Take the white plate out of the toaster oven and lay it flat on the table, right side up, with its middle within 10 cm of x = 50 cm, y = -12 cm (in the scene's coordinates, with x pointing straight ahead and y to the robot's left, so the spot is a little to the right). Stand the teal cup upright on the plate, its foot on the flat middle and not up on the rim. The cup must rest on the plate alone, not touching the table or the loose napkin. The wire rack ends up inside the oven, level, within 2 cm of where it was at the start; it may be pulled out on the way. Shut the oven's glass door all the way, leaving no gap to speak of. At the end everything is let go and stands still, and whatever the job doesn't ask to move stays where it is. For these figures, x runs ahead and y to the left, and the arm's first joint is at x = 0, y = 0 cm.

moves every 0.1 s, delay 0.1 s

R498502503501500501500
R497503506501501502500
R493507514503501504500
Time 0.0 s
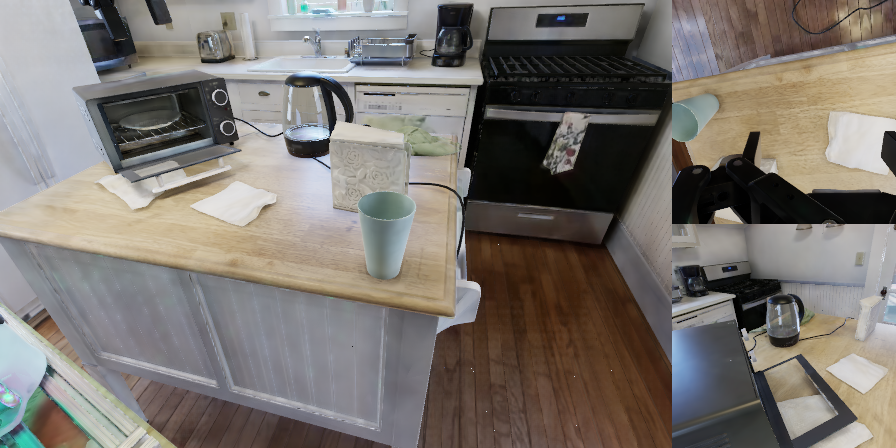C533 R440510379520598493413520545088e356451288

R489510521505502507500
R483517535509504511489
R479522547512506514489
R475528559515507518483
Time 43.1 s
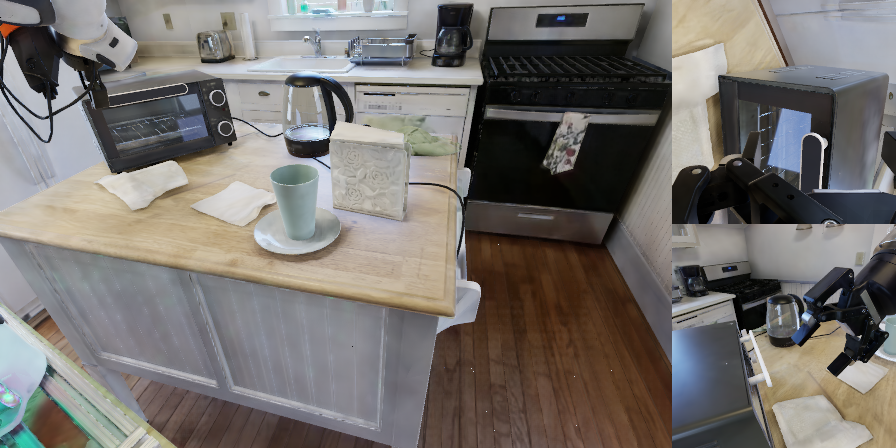C533 R363541457450565558458424549088e384440321

hold
hold
hold
hold
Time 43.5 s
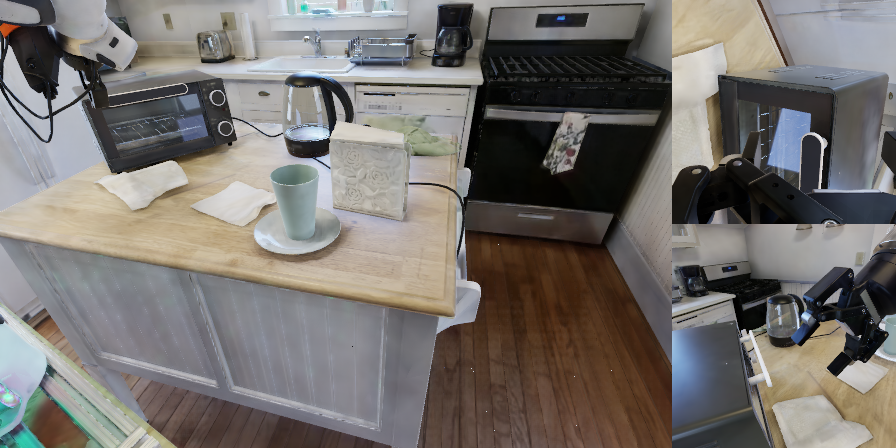C533 R363540457450565558458424549088e384440321

hold
hold
hold
hold
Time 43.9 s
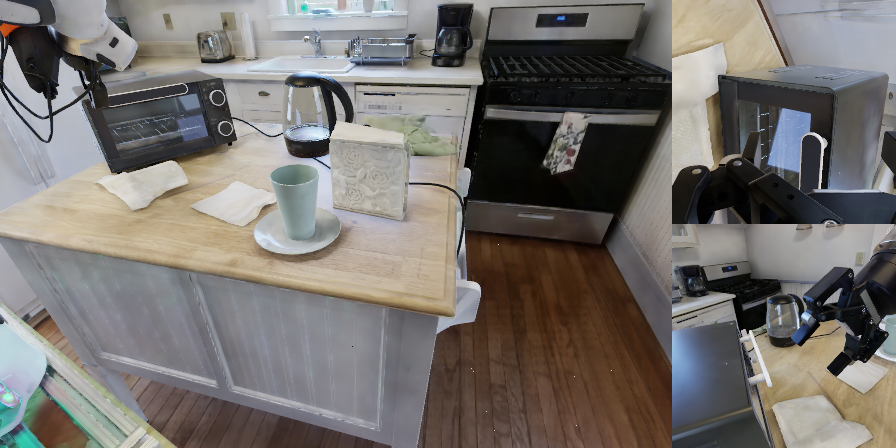C533 R363540457450565558458424549088e384440321

hold
hold
hold
hold
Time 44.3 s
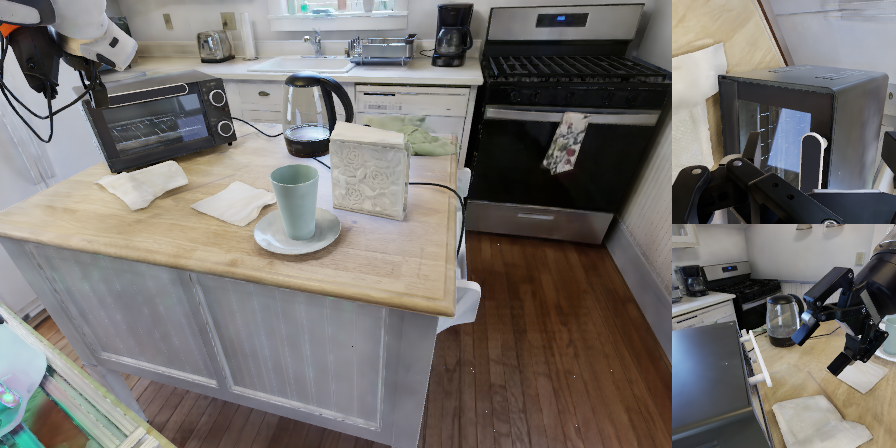C533 R363540457450565558458424549088e384440321

done
